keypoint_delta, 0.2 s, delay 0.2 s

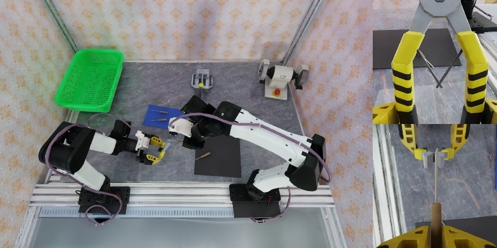R -6 716 331, -46 89 6, 16 1 99, 8. L -118 847 346, 97 20 -15, -15 -1 -99, 61. Camera 928, -1 87 49, 100 1 0

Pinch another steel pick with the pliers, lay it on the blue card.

R496516502512506498509507483 L500500500501500505499499496
